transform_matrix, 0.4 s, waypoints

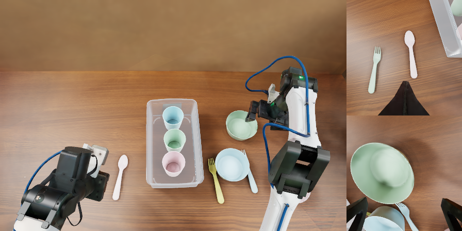R 458 -342 97, 4 20 -98, -25 -95 -20, 95. L 243 186 188, 46 -11 -88, -25 -97 0, 0. Camera 37 -8 933, 48 -2 -88, -1 -100 2
right matrix: 0.968 -0.248 0.043 0.458 -0.252 -0.948 0.197 -0.342 -0.008 -0.201 -0.979 0.097; gripper: 0.095
left matrix: 0.853 -0.247 0.460 0.243 -0.220 -0.969 -0.113 0.186 0.473 -0.005 -0.881 0.188; gripper: 0.000

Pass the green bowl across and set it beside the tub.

right matrix: 0.965 -0.260 0.031 0.462 -0.261 -0.946 0.193 -0.345 -0.021 -0.194 -0.981 0.041; gripper: 0.036
left matrix: 0.852 -0.247 0.461 0.243 -0.220 -0.969 -0.113 0.186 0.475 -0.005 -0.880 0.188
